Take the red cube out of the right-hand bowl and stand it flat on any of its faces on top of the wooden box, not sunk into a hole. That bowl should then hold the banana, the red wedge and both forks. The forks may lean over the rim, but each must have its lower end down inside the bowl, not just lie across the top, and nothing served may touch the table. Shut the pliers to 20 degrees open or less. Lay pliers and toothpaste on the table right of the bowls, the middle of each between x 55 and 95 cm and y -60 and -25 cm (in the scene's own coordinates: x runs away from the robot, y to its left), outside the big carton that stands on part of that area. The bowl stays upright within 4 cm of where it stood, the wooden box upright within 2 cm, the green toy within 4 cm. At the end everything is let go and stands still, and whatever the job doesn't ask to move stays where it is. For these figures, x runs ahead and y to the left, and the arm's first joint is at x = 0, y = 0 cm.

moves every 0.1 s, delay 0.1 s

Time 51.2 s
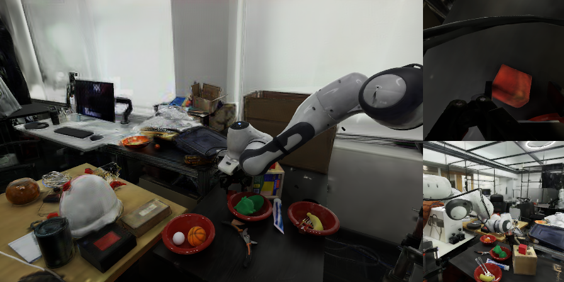C520 R527637459501597524600497507067e607519375

R495502501498500503500
R496501500498500503500
R496501498498500502460
R496501498498500502460
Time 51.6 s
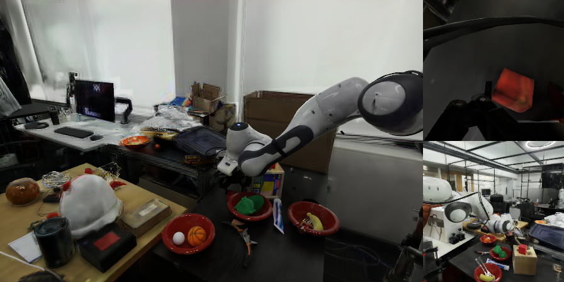C520 R527637460501597524600498506064e606521374

R497501498498500502460
R498501498499500501460
R499501499499500501460
R499501499499500501460
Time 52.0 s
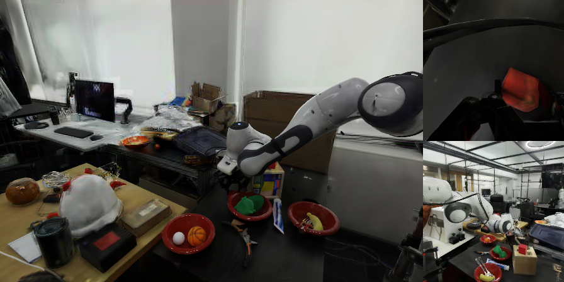C520 R526637460499597523600499506047e606522374

R499501499499500501460
hold
hold
hold
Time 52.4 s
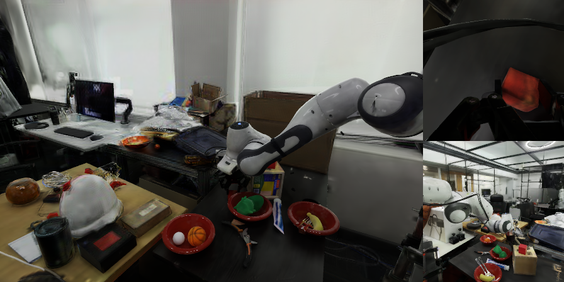C520 R526637459499597522600500507047e606522374

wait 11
R501498500
R500495501
R499494503502500501490
R498492505503500502490
R497491507504500503490
R496490508505500503490
R498490506504500502490
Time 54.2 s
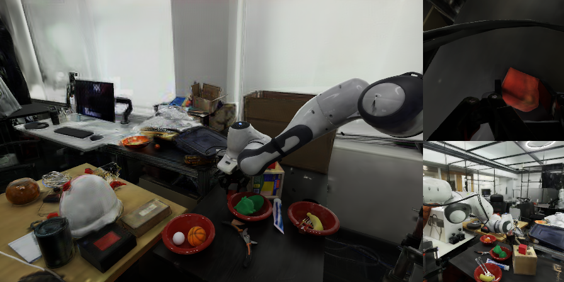C520 R525637460496597523600502507047e607522374

R499491505504500501490
R500484504503500500490
R501478504503501500490
R501460504503501499490
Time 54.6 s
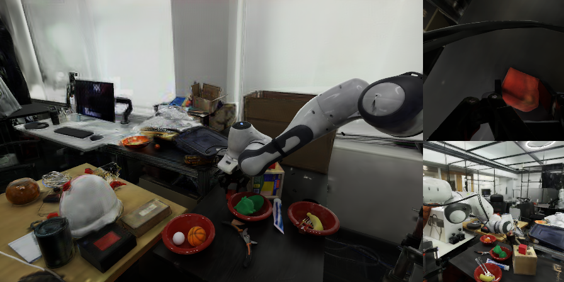C520 R524636460495597523600504507047e607520375

R502444504503501499490
R507423501503502499490
R514408497502503498490
R532405485501507497490e520376507
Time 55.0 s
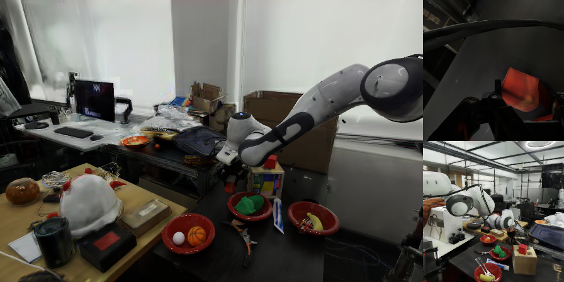C520 R522622462493597524600505506047e608507377

R548406474499510497490e528370499
R569422459498513496490
R586438448497515496490
R600462435495517496490
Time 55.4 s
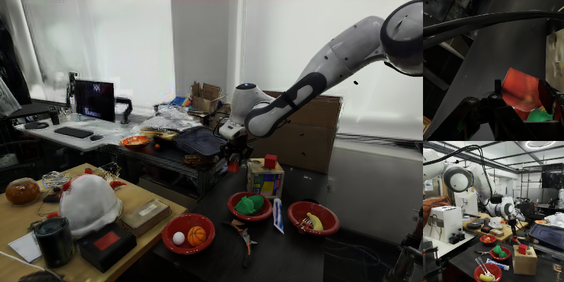C520 R529596461495597525600506498047e614481379

R608482424493518495490
R611496418492518496490
R606498422494518498490
R600497431496518499490
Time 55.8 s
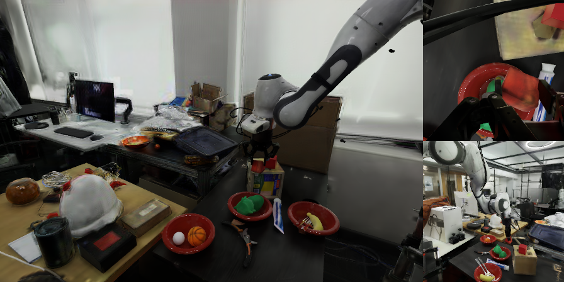C520 R556596444502599517599501483047e624460375

R595498438498519500490
R585511445499518500490
R577525450499518501490
R561539460500515501490
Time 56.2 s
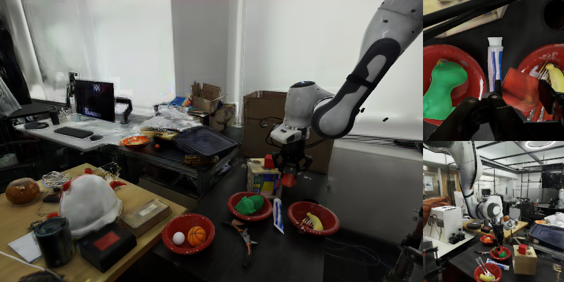C520 R580603428505599511594499467047e630452372

R547550469500513501490
R528551481501509501490
R513551490502506501490
R503543498503503501490
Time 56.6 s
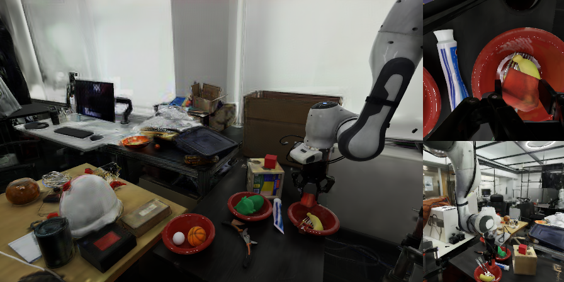C520 R593619419506599508591497458047e628457375

R498536504504502501490
R497525508504502501490
R497517509504501501490
R499508509503501501490
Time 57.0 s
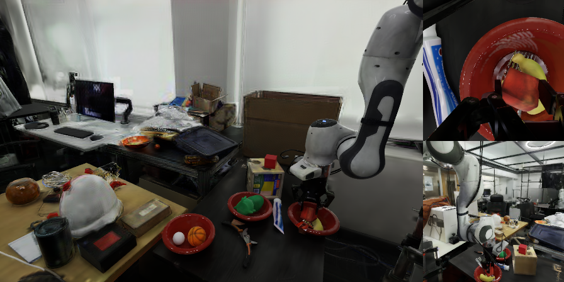C520 R593628418507599508591497458048e623464377

R500500500500500500490
hold
hold
hold
R501500499500500500515
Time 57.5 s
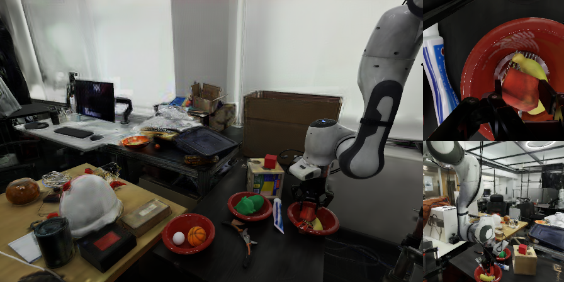C520 R593628418507599508591498458048e623465377

R501500499500500500515
R501500500500501500515
R501499500500501500510
R501497502
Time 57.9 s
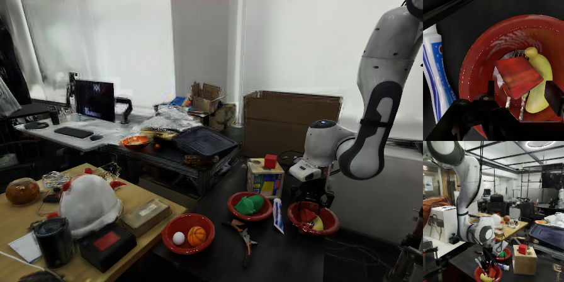C520 R593629417507599508591497458063e623465377

R501496503
R501496503
R501496502
R501497501
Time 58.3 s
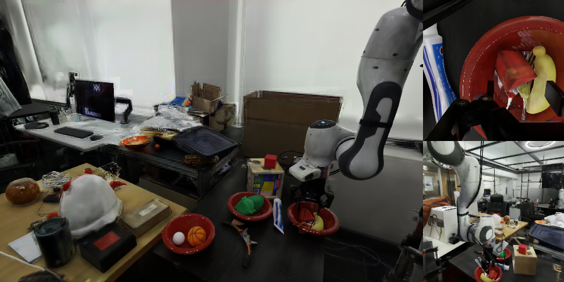C520 R593629418507599508591497458063e623465378

R501497499
R500497499
R500497499
R500497499
R501497499
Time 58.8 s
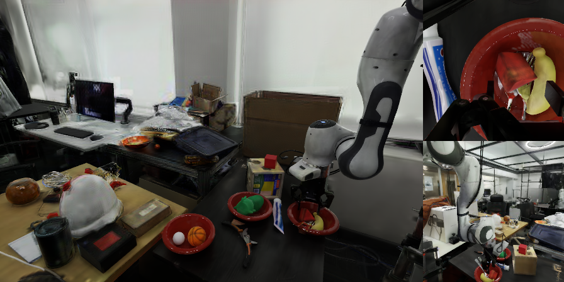C520 R593629419506599508591498458063e623465378

R501498498
R502498498
R502499497
R502499497
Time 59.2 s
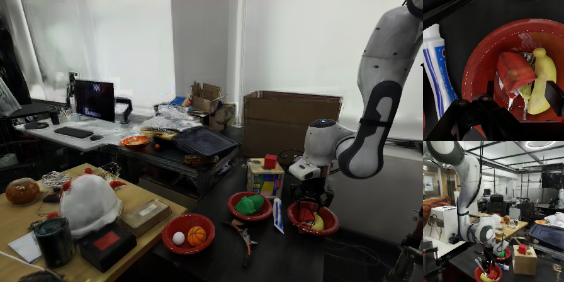C520 R592628419506599508590498457063e623465378

R501499498
hold
hold
hold
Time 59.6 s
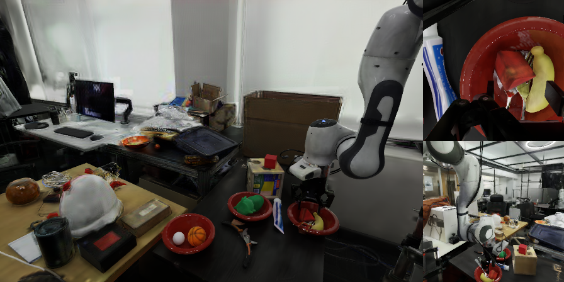C520 R593628418507599508590497457063e623463377

hold
R500495500
R499489499
R494473497500501500505
R489459494500503500505
R467459487499511501524
R448464480498519502521
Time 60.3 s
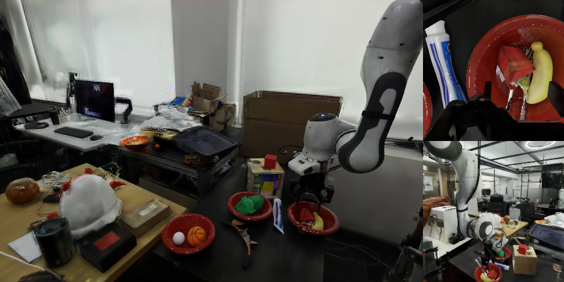C520 R589620417507599508589498454071e624459374

R431478474497529503518
R422490472497535503508
R419501474497537503500
R417508478498538503500
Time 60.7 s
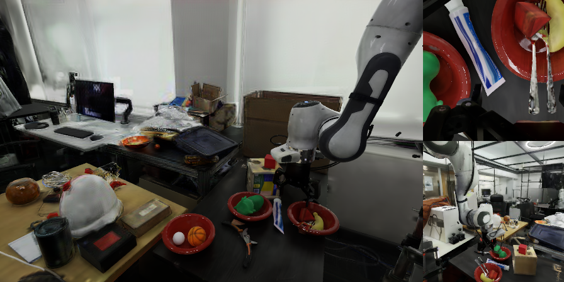C520 R568612408505600503570499429089e620455369

R422515483498534503500
R428521486499531503500
R440525491499525503500
R450526495499521503500
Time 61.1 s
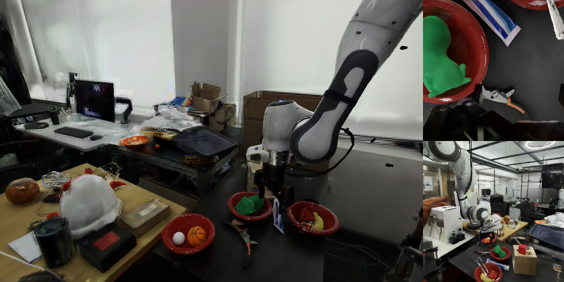C520 R547612400502600500544499410088e611458365

R464524501500515502500
R474521504500511501500
R484518507500507500500
R490515508501504500500
